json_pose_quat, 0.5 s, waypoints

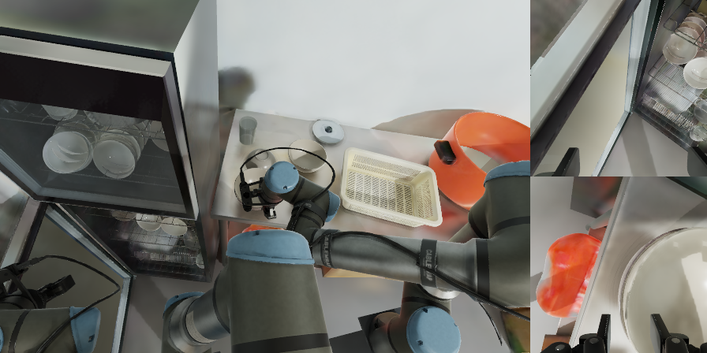R 473 21 121, 30 1 -95, 95 3 30, 36. L 288 619 173, 49 19 -85, 36 -93 0, 88. Camera 46 195 939, 53 -20 -82, -21 -97 10
{"right": {"position": [0.473, 0.021, 0.121], "rotation": [0.108, 0.688, 0.709, 0.110], "gripper": 0.036}, "left": {"position": [0.288, 0.619, 0.173], "rotation": [0.052, -0.945, -0.175, -0.271], "gripper": 0.088}}

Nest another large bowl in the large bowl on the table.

{"right": {"position": [0.577, -0.147, 0.115], "rotation": [0.108, 0.709, 0.689, 0.107]}}
